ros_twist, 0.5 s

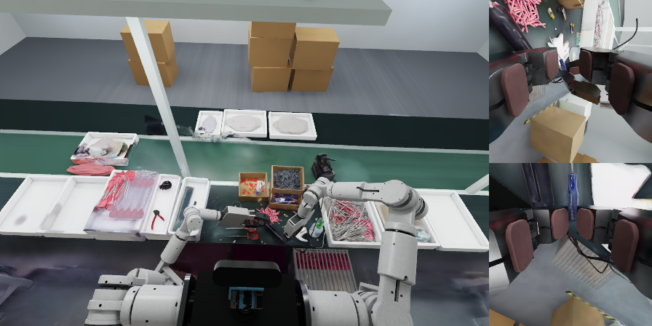R 419 -274 53, 0 0 -100, 59 -81 0, 18. L 469 -122 135, 13 -88 -46, 6 -45 89, 36. Camera -80 15 1358, 62 0 -78, 3 -100 2

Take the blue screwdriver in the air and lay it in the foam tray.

right_twist: {linear: {x: 0.038, y: 0.035, z: 0.036}, angular: {x: 0.00, y: -0.01, z: -0.71}}
right_gripper: {position: 0.018}
left_twist: {linear: {x: 0.025, y: -0.129, z: -0.061}, angular: {x: 0.00, y: 0.00, z: 0.00}}
left_gripper: {position: 0.036}
